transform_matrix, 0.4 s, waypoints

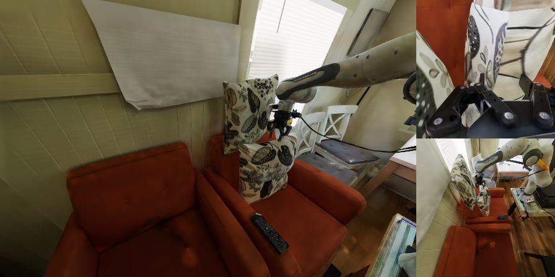R 644 -60 141, -14 23 -96, -99 -2 14, 61. Camera 256 663 548, 73 -45 -52, -50 -86 3
matrix: -0.009 -0.990 -0.138 0.644 -0.972 -0.024 0.234 -0.060 -0.235 0.136 -0.963 0.141; gripper: 0.061

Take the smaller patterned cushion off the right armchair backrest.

matrix: -0.072 -0.995 -0.074 0.633 -0.931 0.040 0.363 -0.104 -0.358 0.095 -0.929 0.234; gripper: 0.062
